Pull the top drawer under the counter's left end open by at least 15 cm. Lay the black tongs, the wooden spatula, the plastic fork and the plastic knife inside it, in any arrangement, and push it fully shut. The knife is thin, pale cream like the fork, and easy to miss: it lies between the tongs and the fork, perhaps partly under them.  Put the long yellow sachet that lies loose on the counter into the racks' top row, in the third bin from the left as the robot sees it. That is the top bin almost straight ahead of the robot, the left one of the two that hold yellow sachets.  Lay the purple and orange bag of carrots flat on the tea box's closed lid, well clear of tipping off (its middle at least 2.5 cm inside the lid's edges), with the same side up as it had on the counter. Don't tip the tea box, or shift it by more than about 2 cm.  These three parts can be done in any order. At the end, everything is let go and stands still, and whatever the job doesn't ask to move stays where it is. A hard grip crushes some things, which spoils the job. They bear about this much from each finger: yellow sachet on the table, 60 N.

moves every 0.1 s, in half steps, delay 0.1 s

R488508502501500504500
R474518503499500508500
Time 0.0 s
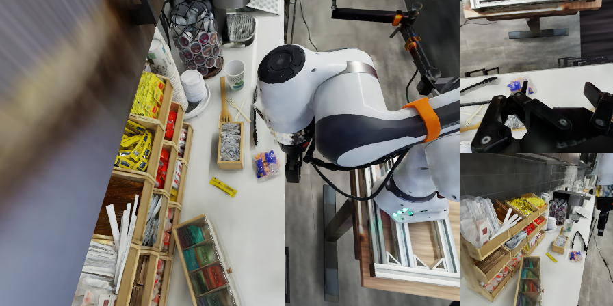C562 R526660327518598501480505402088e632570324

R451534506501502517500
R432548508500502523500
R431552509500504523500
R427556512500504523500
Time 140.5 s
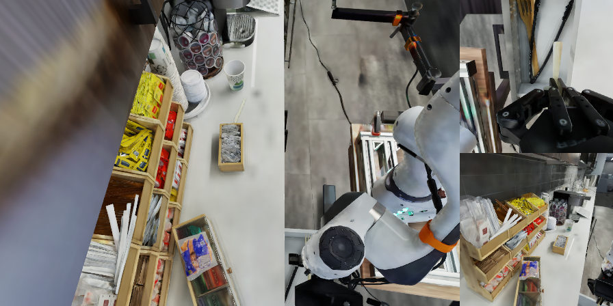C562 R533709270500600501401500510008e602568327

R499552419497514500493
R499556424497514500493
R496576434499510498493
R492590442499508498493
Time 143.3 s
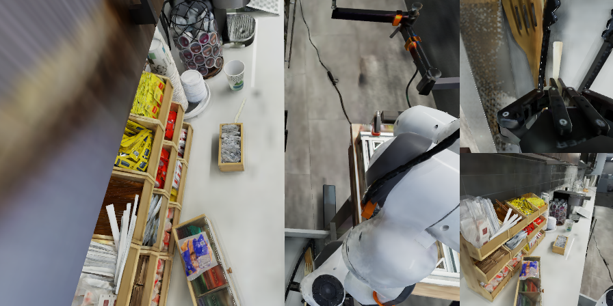C562 R537765257500600502401500516008e566598282

R491526492
R490522490
R490518490
R490516490
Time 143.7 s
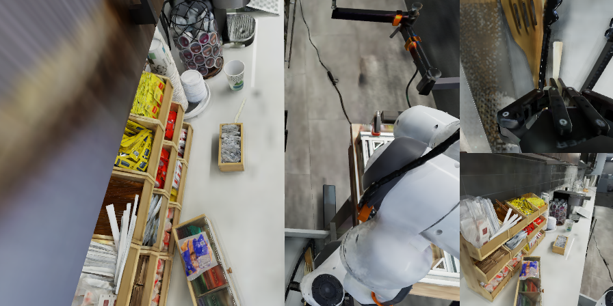C562 R537767257500600501401500516008e565600282

R491516492
R492516493
R496512495
R496508498
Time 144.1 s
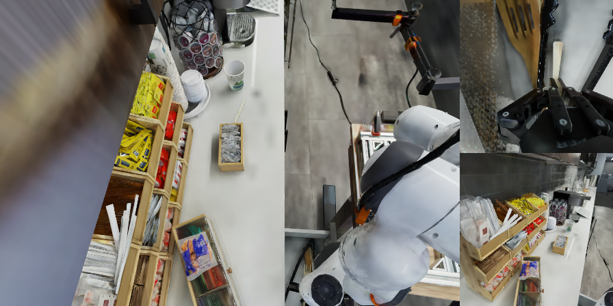C562 R536768256499600500402499518008e564601281

hold
hold
R500496500
R501496502
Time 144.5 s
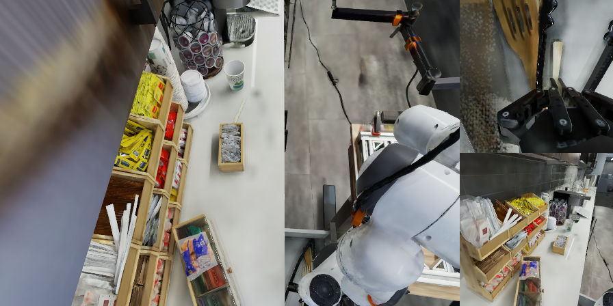C562 R535770256500600500402500518008e563602281

R503496500
R503496500
R501496502
R501496502
R501496502
R501496502
R501496502
R501496502
R501496502
R501496502
R501496502
R501496502
R502496503
R502498503
R502498503
hold
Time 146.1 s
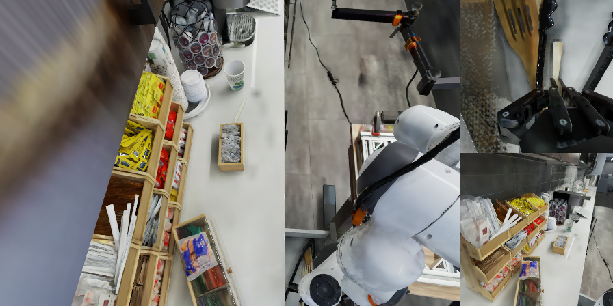C562 R535769256499600500402500517008e563602281

R501500502502500499515
R500500500502500499515
R500500500502500499514
R500498500502500499505
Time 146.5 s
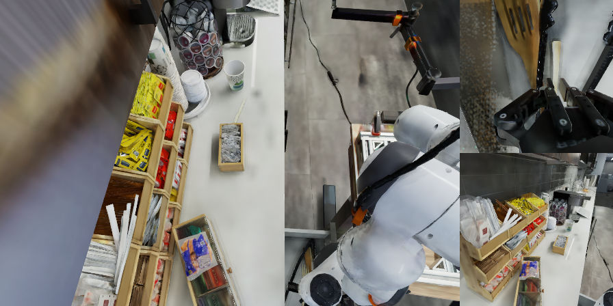C562 R536769256499600500402500517020e563602281

R502480503
R505462506
R506438508
R506420511
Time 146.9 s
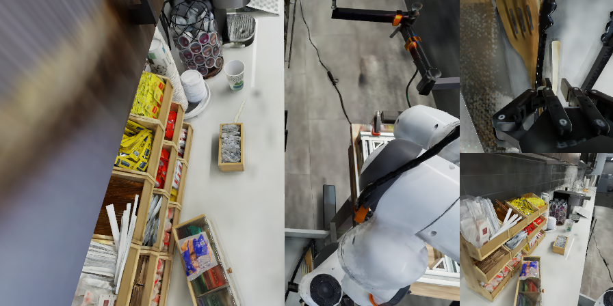C562 R536767256500600500402500517023e564599282

R506402511
R506388511
R504376512
R504366512
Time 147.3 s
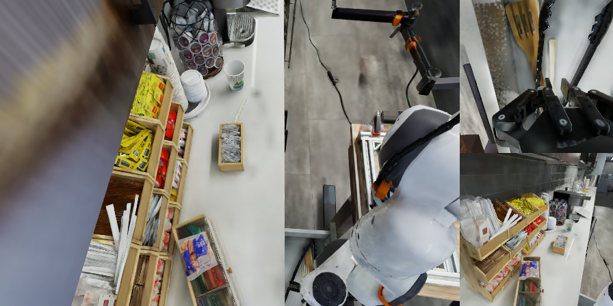C562 R536754256500600500402500518023e571589289

R504352512
R504342512
R500338528500500503505
R494338543500498503505
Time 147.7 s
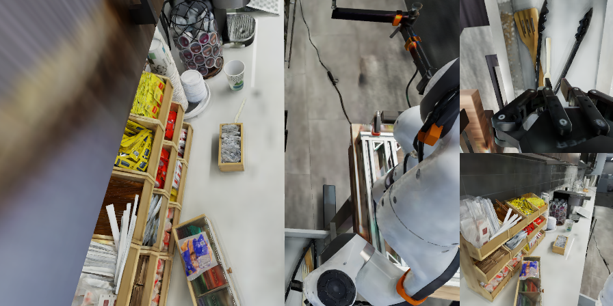C562 R536734256501600500402501518023e583577302

R487372567500500503500
R482404583
R475434594500502503500
R478462576
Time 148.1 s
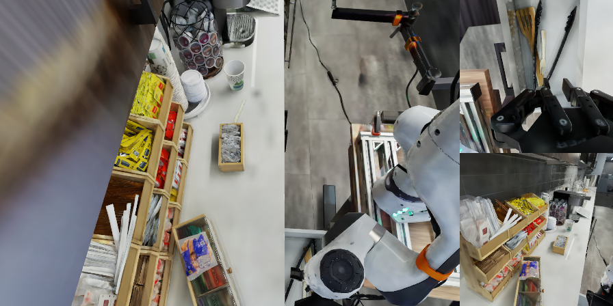C562 R534716264501600499402501519028e596569318

R476476575
R471482579
R467484590502500503500
R470486575
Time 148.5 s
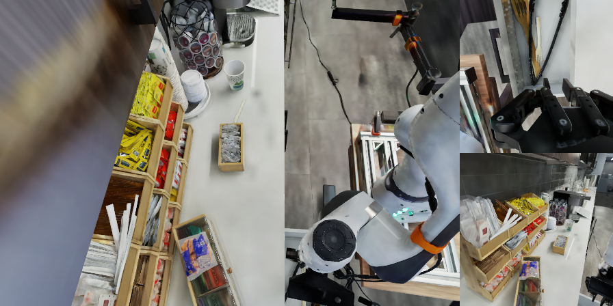C562 R532712275501600499402501520028e601568326

R468484579502502503500
R468482582
R464480593
R468482576
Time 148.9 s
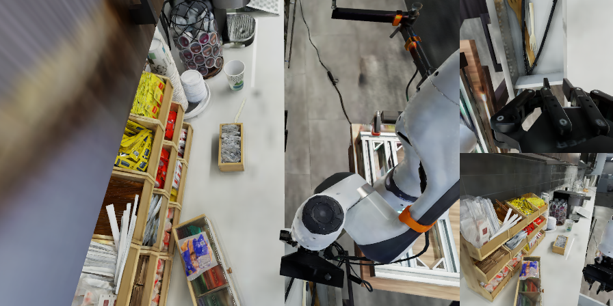C562 R529710286501600499402501521028e603567330

R468482579500502503500
R468482582
R465480594
R468484579502502503500
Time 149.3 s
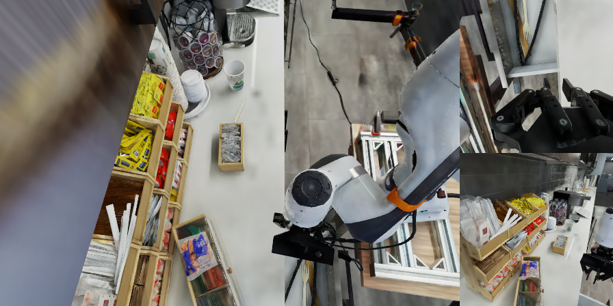C562 R525709297501600499402502522028e606567334

R468484582
R467484585
R463482595
R467484580504502502500
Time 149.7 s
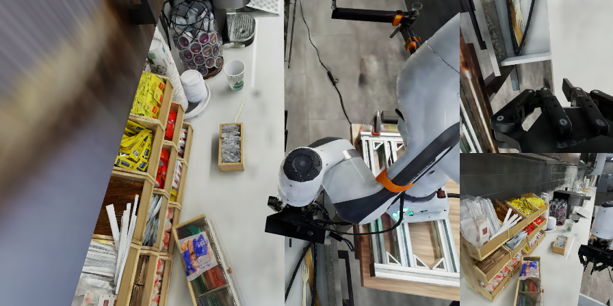C562 R522707308501600498403501523028e608568337

R465482584
R460482588
R454482600504502502500
R459484586
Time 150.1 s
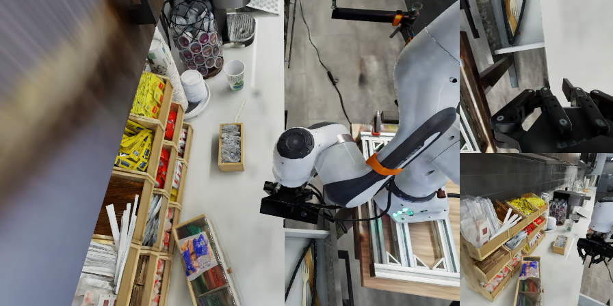C562 R520706318501600498403501524028e610568340

R457484590506502501500
R458486595507502502500
R454486606507502502500
R460490591508502501500
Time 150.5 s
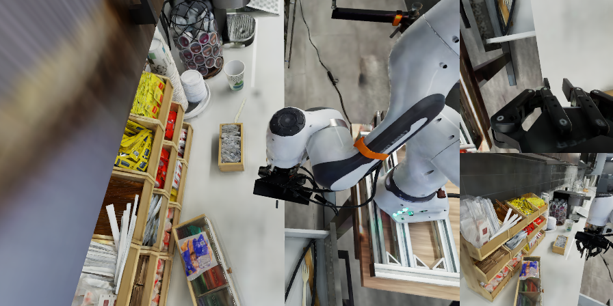C562 R516704329500600497403501526028e610568341

R459492596507502499500
R456496602509500498500
R453496614509502498500
R457498598509502498500
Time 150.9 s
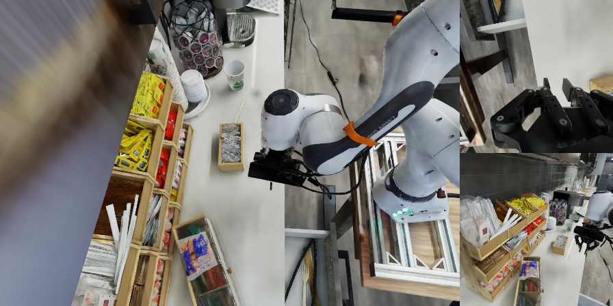C562 R513702339499600496404500526028e610568342

R456500599509502498500
R456500599508502497500
R453500611506504498500
R459500596506504498500
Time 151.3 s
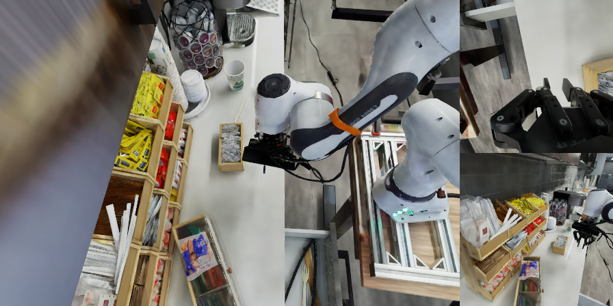C562 R509702351499600497404500527028e606568342

R458502602508504497500
R457502603508502497500
R454502613508502497500
R459502599509502495500
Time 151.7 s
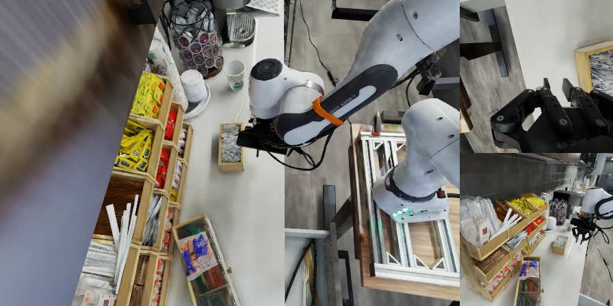C562 R506702362498600496404500528028e601569341

R460504604510502497500
R458504608510502497500
R455504617509504495500
R461504602509504495500
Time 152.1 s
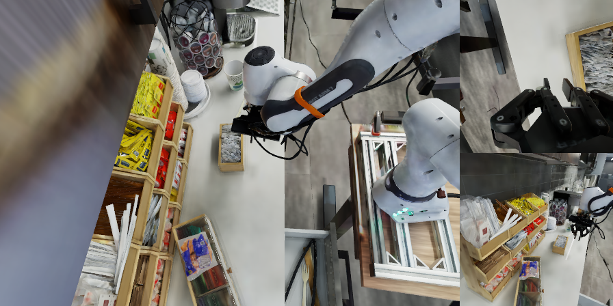C562 R502702372498600496404499529028e595569339

R460504608509502495500
R459506609509502495500
R456506619509502495500
R462504604511502494500
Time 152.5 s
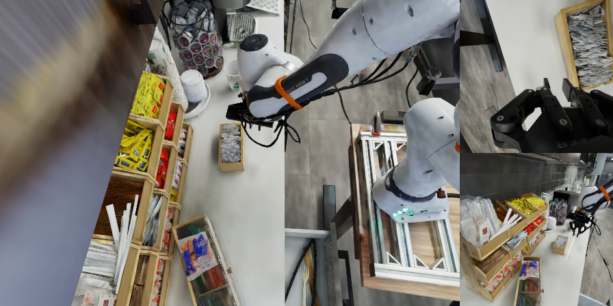C562 R499702384497600495405499531028e586571337

R462506607511502494500e416534497
R460508608511502494500e414540504
R455510614508502494500
R462510597506500495500
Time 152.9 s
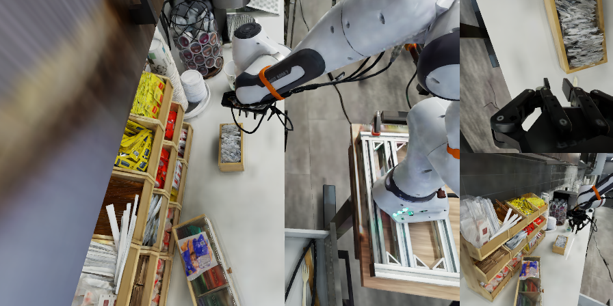C562 R495702396498600497405499532028e578574336

R462522597506500495500
R459534596506500495500
R457542603506502495500
R464538590505500493500
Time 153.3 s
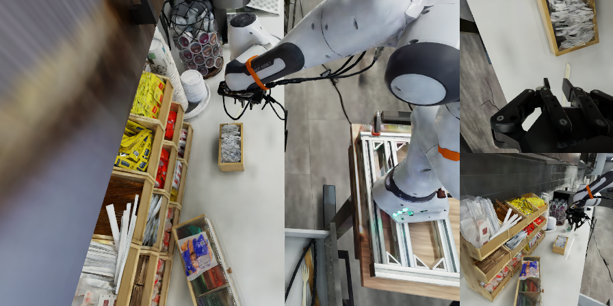C562 R492703407497600497406498533028e571578338

R466546583507500492500
R469548570505498493500
R468548563506498495500
R472546558505498496500
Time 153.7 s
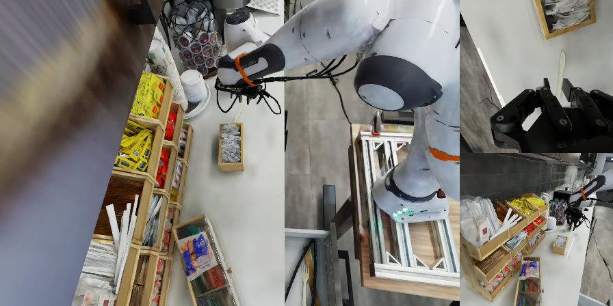C562 R489708416498600498406499534028e563584341

R475542553505500496500
R478534546
R481530541
R482528535
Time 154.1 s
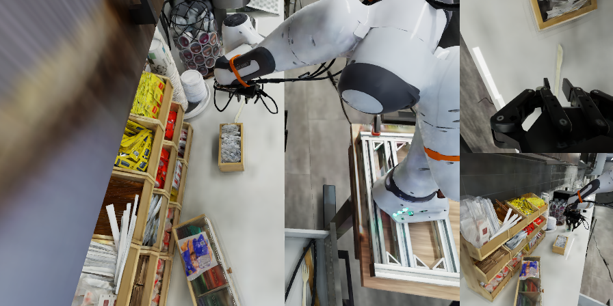C562 R488712420499600498406499534028e558588343

R483528534
R483530534
R483530534
R485526532
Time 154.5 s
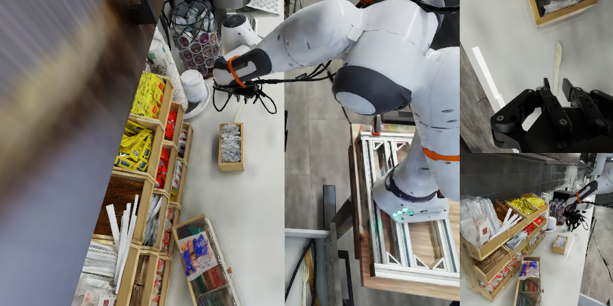C562 R487714421499600498406500534028e556590344

R485522530
R486518527
R486516524
R487514523
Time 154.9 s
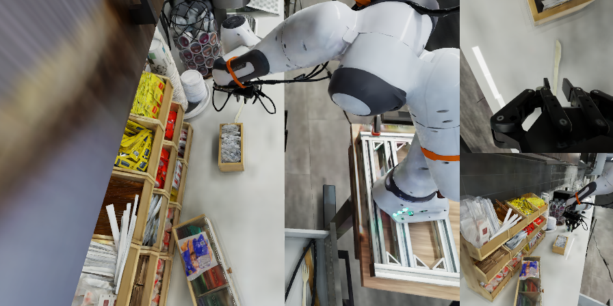C562 R487715422499600498406500534028e555591344

R489514522
R491514520
R494512515
R497508510
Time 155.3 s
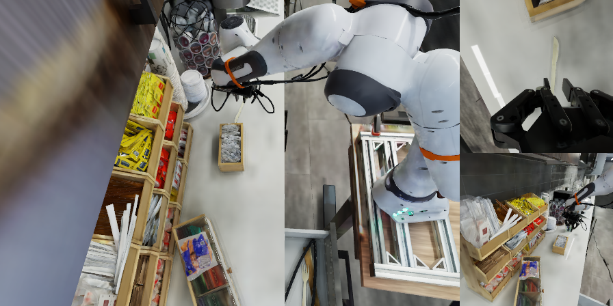C562 R486717424499600499406500534028e554593345

R498502504
hold
R500494497
R502494496
